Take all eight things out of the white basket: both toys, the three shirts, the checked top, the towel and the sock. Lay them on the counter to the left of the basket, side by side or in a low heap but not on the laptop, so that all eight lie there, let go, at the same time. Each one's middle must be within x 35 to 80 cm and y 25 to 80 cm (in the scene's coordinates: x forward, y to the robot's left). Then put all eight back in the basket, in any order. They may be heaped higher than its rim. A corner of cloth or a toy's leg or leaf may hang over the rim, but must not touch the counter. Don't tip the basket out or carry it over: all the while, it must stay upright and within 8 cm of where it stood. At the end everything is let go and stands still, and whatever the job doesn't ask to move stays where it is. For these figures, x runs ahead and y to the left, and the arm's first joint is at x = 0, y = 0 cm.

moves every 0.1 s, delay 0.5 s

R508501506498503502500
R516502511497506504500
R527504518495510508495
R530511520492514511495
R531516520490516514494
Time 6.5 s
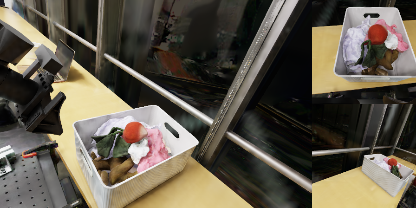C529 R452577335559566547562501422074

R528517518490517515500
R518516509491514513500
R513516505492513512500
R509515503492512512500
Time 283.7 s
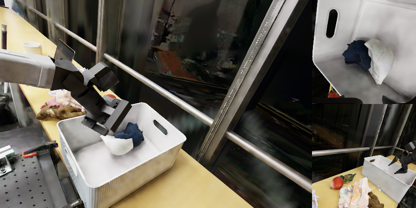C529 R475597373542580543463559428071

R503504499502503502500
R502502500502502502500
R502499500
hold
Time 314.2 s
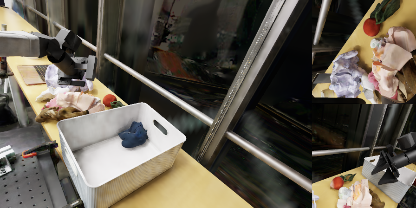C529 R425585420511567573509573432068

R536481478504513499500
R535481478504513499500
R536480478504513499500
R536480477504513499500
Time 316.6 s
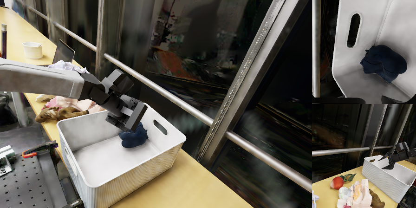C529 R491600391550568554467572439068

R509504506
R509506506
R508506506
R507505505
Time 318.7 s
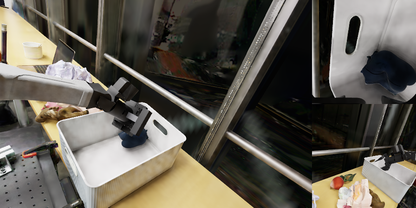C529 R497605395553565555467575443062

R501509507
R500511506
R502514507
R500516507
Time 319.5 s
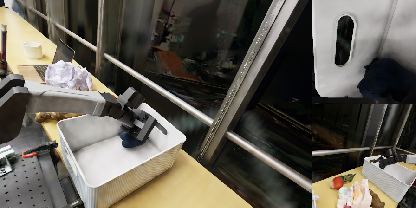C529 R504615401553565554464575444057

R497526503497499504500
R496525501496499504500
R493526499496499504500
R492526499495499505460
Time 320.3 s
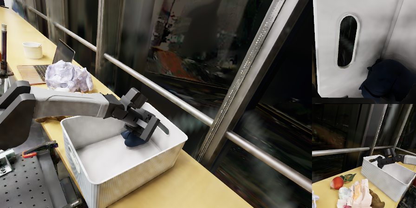C529 R507614403554563556466577447057

R494513498497499503491
R494512498497500503491
R494512498497500503491
R495512497497500503491
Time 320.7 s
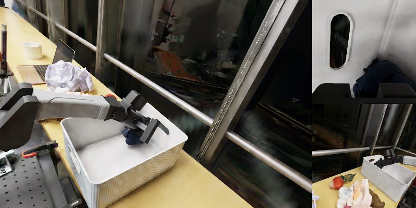C529 R507618403554564555464576446010

R495511497497500503491
R495511498497500503491
R495511498497500503491
R495511498497500503491
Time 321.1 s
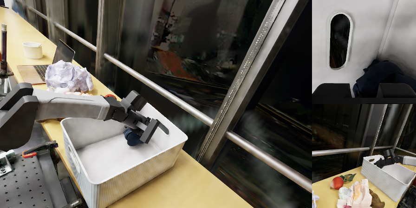C529 R507618403554564555464576446009

R495510498497500502491
R495510498497500502491
R495510498498500502491
R496509497498500503491
R495509497498499503491
R495509497497499502491
R495508497497499502491
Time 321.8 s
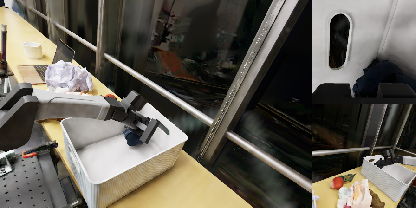C529 R507618403554564555464576446009

R495508497497499502491
R496508497497499502491
R496508497497499502491
R495508497497499502491
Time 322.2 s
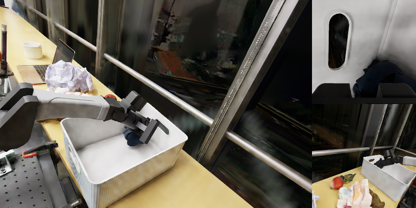C529 R507618403554564555464576446009

R495508497497499502492
R495508497497499502492
R496508497497499502492
R493496494498499502492
R490483491499499501492
R486464487500499500491
R485444484501499498492
R485424483503500496492
R493425490506499494492
R501427498509499491492
R510428505512499487492
R513428508513499486492
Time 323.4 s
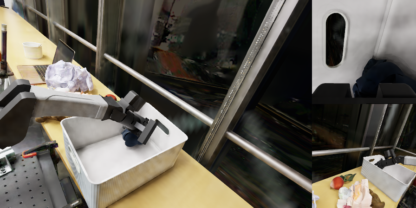C529 R503618400551568552461573443009

R514427509513499486492
R514427509513499486492
R515428509513500486492
R515430510513500486492
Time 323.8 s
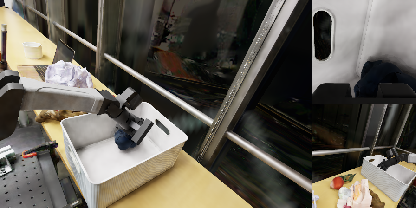C529 R498618395546575548456566439009

R510416505514500485492
R508428505512500487492
R502425499511500489492
R498428494509500491492
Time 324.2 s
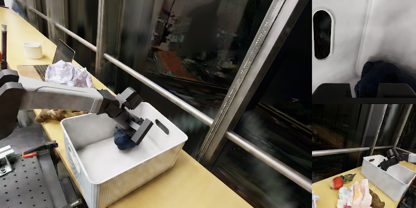C529 R498617395546575547457566438009

R494429490508500493492
R492427487507500494492
R482427491506498495492
R473430497506497495492
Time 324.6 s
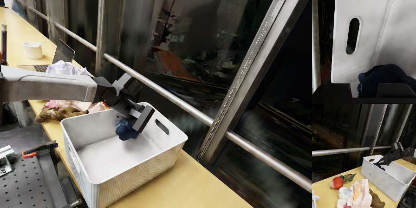C529 R498599395552567553463574443009

R463451507504494497492
R458471515502492500492
R455487524501490501492
R456499528500489502492
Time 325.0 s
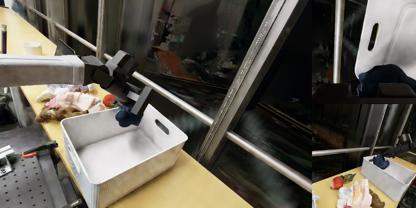C529 R495576392557560557468579448009

R458503527500490502493
R459502525500490501493
R460502525500491501493
R459500526501490501493
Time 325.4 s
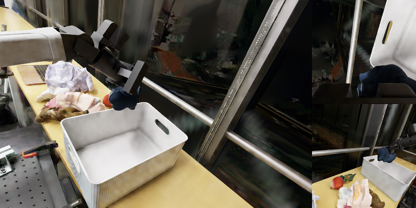C529 R484562393555556561473582449008

R459501526501490501493
R460503526500490501493
R460505526500491501493
R461507526500491501493
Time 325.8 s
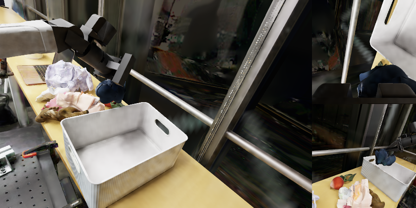C529 R472563400548559565477580445008

R462509528501491500493
R464513528501491500493
R465517529500491501493
R467519530501492500493
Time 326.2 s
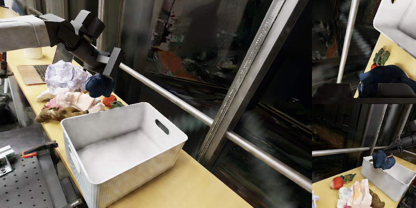C529 R457563408539561569482579441008

R469522533502492500493
R470528535501492500493
R471532536501492500493
R472536538501493500493
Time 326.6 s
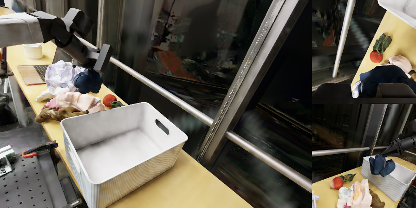C529 R444566414531562571488577438008

R474541538500493501493
R484538531499496501493
R487536529500496501493
R489531527501497500493
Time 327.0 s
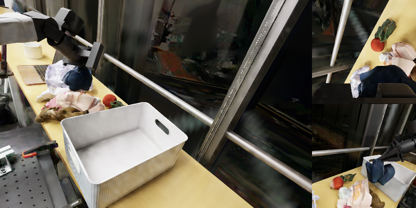C529 R432567421525562574494578437008

R489526527502497500493
R487526526502497500493
R490525523
R493524522501498500493
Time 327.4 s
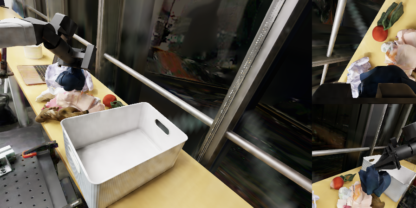C529 R423575427519564574497576435008

R495522521
R496522521
R495520521502499500493
R495516521
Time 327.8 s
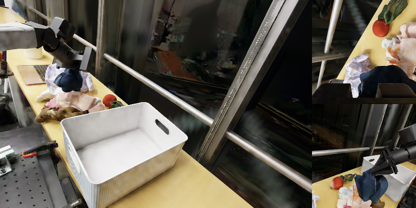C529 R420577430517564575499576436008

R495515521503499500493
R497514520503499500493
R499513519
R500512517
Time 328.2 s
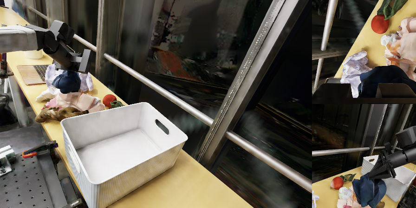C529 R417581432515565574500575434008

R501511517
R501511516
R501511516
R500511513
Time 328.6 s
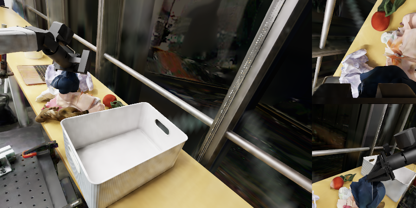C529 R416582433514565575501575434008

R499508509
R499503505
hold
hold
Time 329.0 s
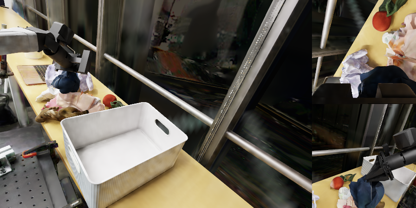C529 R416583435514564575501576435008

hold
hold
hold
hold
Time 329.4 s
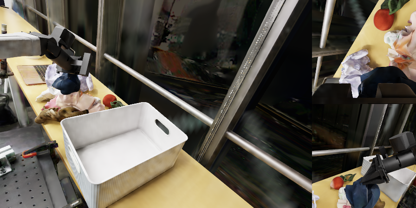C529 R415585437514563576502577436008

hold
hold
hold
hold
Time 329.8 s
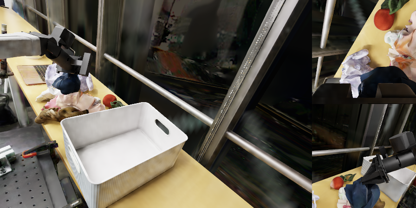C529 R415585437514563576501577436008

R493501507501499499493
R486500515502497499493
R478504521503495499493
R473509524503494499493
R476520518501495500493
R483527515501497500493
R492528510
R497530507500500500493
R499523504
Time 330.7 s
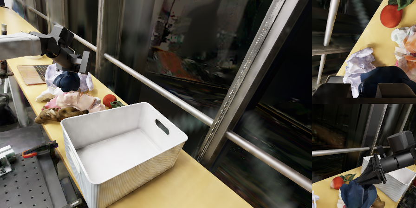C529 R411585443512561579504579439008

R499515503
R498510501499499500540
R498510499499499500540
R498511499498499500539
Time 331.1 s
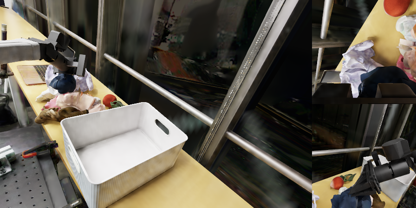C529 R406591446509560579506579439008

R498513498497500500518
R498514496496500500500
R498515496496500500500
R498512496497499500500
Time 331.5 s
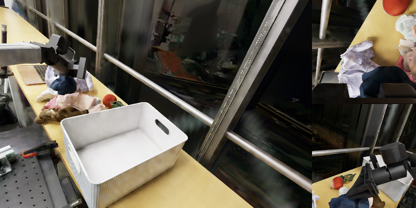C529 R406592448509559580506580441035

R497496492
R497480488
R497462480500498498500
R497444473500497496500
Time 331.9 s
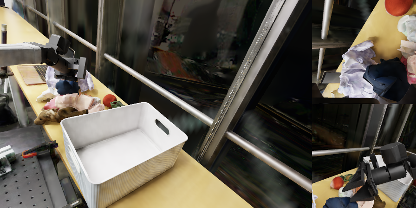C529 R406594448509559580506580441053

R497431466501494491505
R499423464502491487505
R500434473503493488506
R502441475503493488500
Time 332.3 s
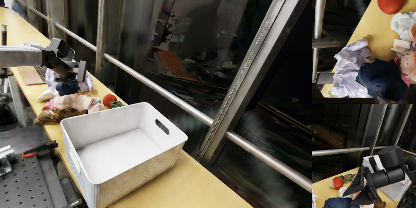C529 R406597446509561578505578438053

R503451474501493489500
R502464477500495491500
R503469482501497494500
R502472486502498496500
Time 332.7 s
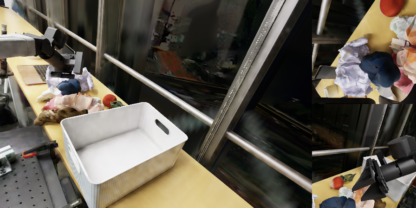C529 R405586439508563577513576436058

R503473489503499497500
R503472490503499497500
R504471491504499497500
R503471492504500498500
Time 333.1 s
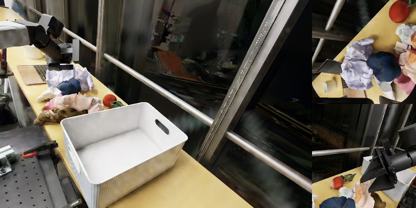C529 R404578435508563577523574437059

R502475495504500498500
R503485497503500499500
R503498500
R502509501
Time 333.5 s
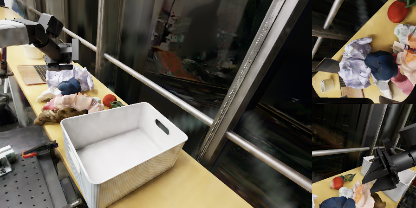C529 R404578434508564577525573436059

R502513502
R500513502
R500513502
R500512502
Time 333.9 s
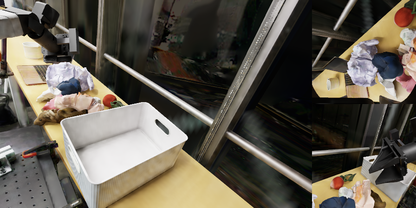C529 R404568432509559580527576441059

R500511502
R500509503
R500509503
R500508503
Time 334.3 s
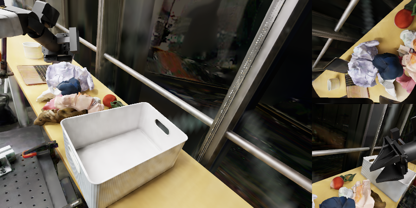C529 R404568432510559580527576441059

R500507502
R500503501
hold
R500498501
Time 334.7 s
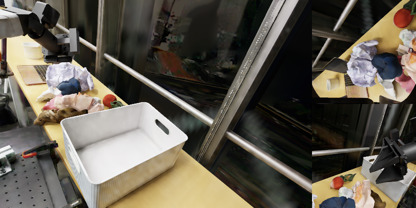C529 R404569432509560580527576440059

R500498501
R500498501
R500498501
R500498501
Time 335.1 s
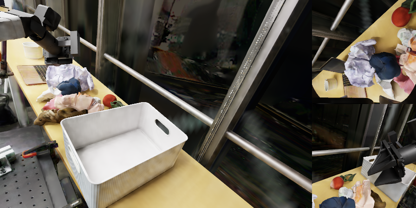C529 R405571432509561579527575439059

R500498501
R500498501
R500498500
R500498500
R498508503500505501500
R496518506500509502500
R493531508499514504500
R489532508500517505500
R487523511503519505505
R489515513506521504505
R493513515508522504505
R496519515507523504500
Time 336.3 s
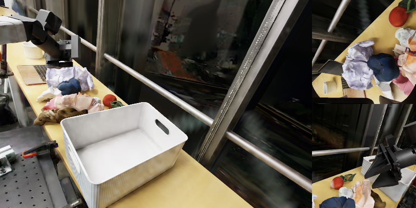C529 R405581434513564575521573435059

R498526515505523505500
R498533516504523505500
R499530511503518504500
R503531511501514503500
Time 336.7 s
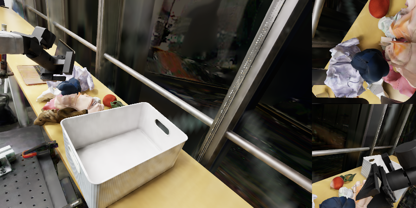C529 R399594436522567571507571430065

R506525511501510502500
R507519514502509501500
R505508511503506501500
R506504510503505500500
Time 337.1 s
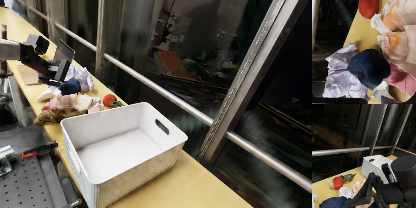C529 R398602441532566568491574433066

R506506508501503500500
R506508509
R505508507
R504509504
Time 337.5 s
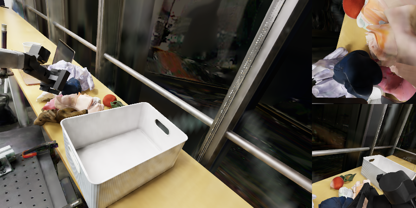C529 R399610444535567565485573433066

R505509504
R506510504
R507512504
R507511501
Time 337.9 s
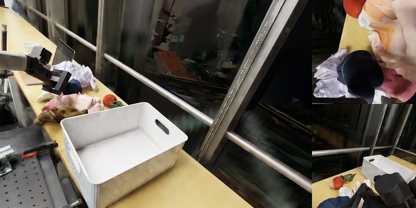C529 R399612447536565567483575436066

R506510498497502500500
R505509497497501500500
R504509496497501500460
R504509496497501500460
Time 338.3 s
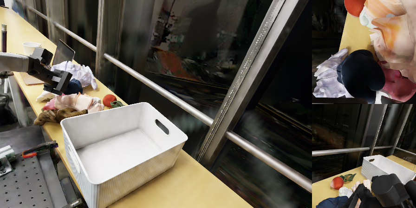C529 R399613449536564567484576437066

R504511494496501500460
R504517491493501500469
R503521488491501500490
R503521488491501500491
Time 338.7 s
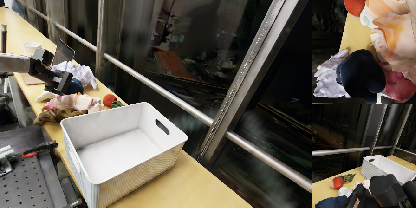C529 R400613450536564568483576437059

R503521489492501500491
R503520490492501500491
R502519490493501500492
R502518491493500500491
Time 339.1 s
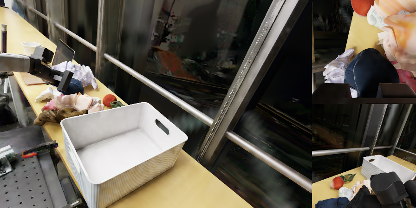C529 R400610452537561571483579441009

R502516492494500499491
R501515493495500499492
R501513494496500499491
R501512495496500499492
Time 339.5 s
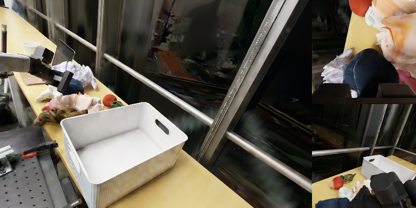C529 R400611452537562570482578440009

R501511496496500499492
R500510496497500499492
R501510496497500499492
R500510496497500499491
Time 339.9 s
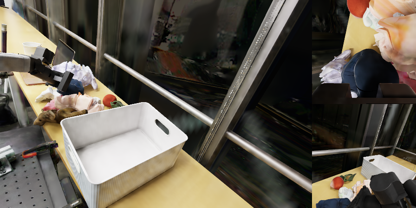C529 R401611451537563569482577439009

R500510496497500499492
R501510496497500499492
R501510496497500499492
R500510496497500499491
R500510496497500499491
R500510496497500499491
R500510496497500499492
R501497494
R501483491498498499491
R501463487499497498491
R502444484500496497492
R501423483503495497492
R499424492507496498492
R496425502513496499492
R494426512518496499492
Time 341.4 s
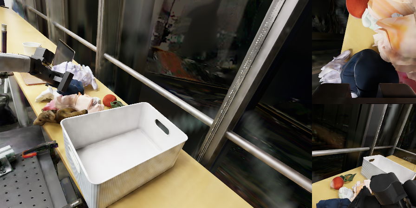C529 R401612450537564568482576438009

R492425517520497499492
R492424520522497500492
R491424521522497500492
R492426522522497500492
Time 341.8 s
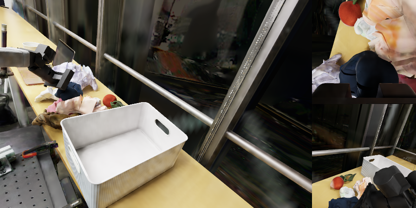C529 R403612441537573557484566427009

R493428523522498500492
R495432523522498500492
R498420517521498499492
R505415507519498498492
